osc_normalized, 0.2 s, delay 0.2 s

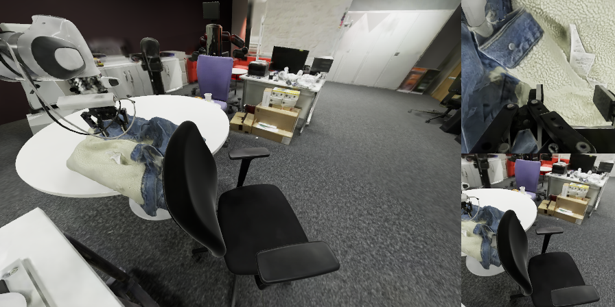R 459 244 185, 1 -1 -100, -76 64 -1, 60. Camera 239 -399 513, 68 36 -63, 49 -87 3

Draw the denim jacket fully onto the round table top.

[0.005, 0.005, -0.040, 0.010, 0.007, 0.020, -0.38]
